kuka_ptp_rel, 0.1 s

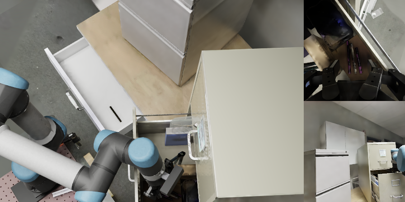R joints -241 -95 96 -107 -94 7, 351 -396 374, 8 -27 -96, -94 -35 3, 55. Camera 196 -540 1645, 22 30 -93, 80 -60 0

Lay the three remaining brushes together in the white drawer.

PTP_REL {A1 0.00, A2 0.23, A3 1.72, A4 -1.92, A5 -0.03, A6 0.12}
GRIP(54.9)
